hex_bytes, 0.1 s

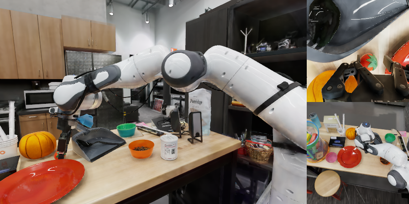R -397 316 616, -19 98 -10, 35 -3 -94, 60. Camera 344, 0 15 99, 100 1 0

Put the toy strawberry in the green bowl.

800800800800800800516
